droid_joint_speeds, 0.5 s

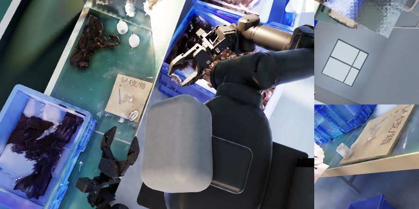R joints 56 -33 -32 -96 -169 67 -38, 167 -293 102, 48 77 -42, -75 12 -65, 74. L joints 4 35 -31 -105 51 4 -63, 266 -35 201, -3 -96 28, -89 15 42, 89. Camera 129 35 1084, 7 -21 -98, -94 -33 0

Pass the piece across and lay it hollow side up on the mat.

[-0.11, -0.12, 0.16, -0.11, 0.12, 0.02, 0.24, 0.32, 0.00, 0.00, 0.00, 0.00, 0.00, 0.00, 0.00, 0.05]
